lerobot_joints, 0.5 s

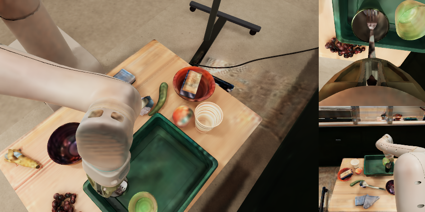R joints 7 50 23 63 -39 79 -63, 705 -213 178, 8 -38 -92, 98 18 1, 18. Camera 833 -151 719, -31 34 -89, 74 67 0
{"j1.pos": 7.3, "j2.pos": 49.9, "j3.pos": 22.9, "j4.pos": 62.8, "j5.pos": -39.3, "j6.pos": 79.4, "j7.pos": -63.4, "grip.pos": 11}

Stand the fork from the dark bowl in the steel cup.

{"j1.pos": 7.2, "j2.pos": 50.1, "j3.pos": 23.1, "j4.pos": 62.9, "j5.pos": -39.4, "j6.pos": 79.4, "j7.pos": -63.3, "grip.pos": 36}
